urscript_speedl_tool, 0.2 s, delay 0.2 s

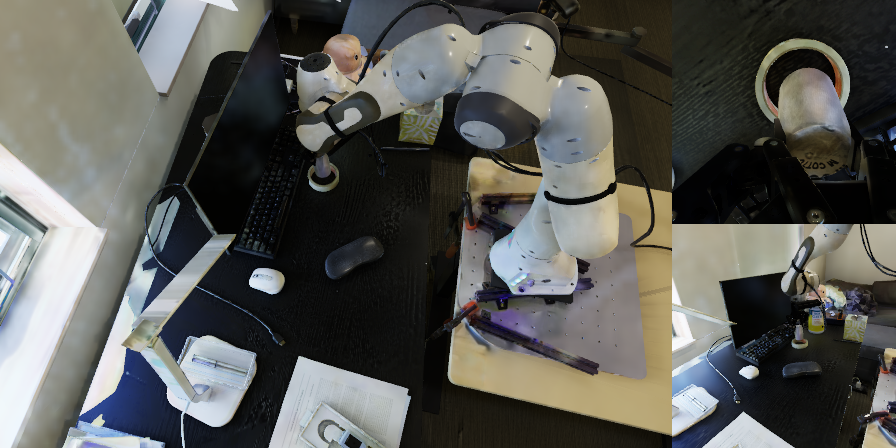R -43 1003 736, 0 100 0, -68 0 -74, 42. Camera 1102, 1 89 46, 100 -1 0

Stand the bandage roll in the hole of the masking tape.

speedl(in_tool([0.003, -0.002, 0.001, 0.00, 0.00, 0.00]), a=5)
rq_move(249)
